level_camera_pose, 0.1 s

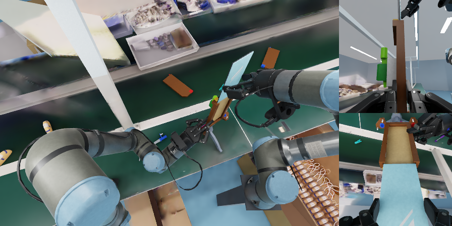R 201 504 373, -41 71 57, -82 -1 -57, 80. L 159 742 350, 74 -42 52, 57 -1 -82, 18. Camera 1008, -2 89 46, 100 2 0
R550626343459571557418499443080 L540685338574458552557499418018

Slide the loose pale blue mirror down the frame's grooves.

R550627343459571557418499443039 L540685337574458552557499418000
